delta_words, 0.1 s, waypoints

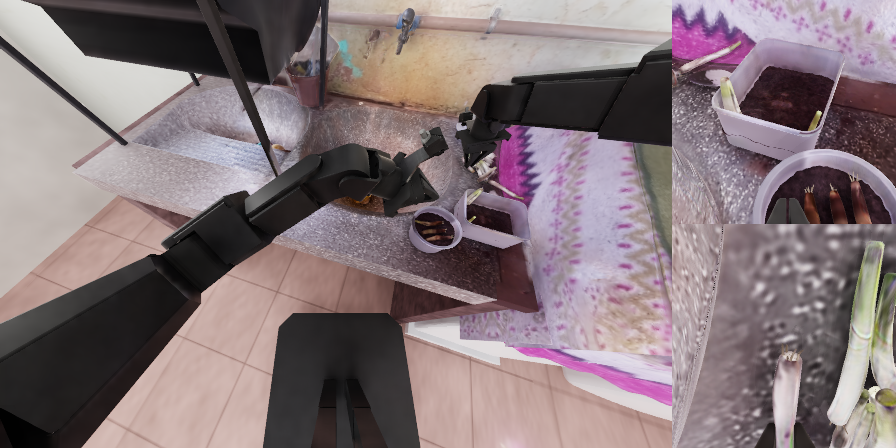R 385 380 421, 18 98 -11, 98 -18 7, 7. L 183 283 224, 93 38 -2, -2 0 -100, 1. Base. Camera 398, 0 87 50, 100 0 0

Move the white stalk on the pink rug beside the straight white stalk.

R ccw 1 open 5 L right 0 tipaway 0 close 1 B500500500
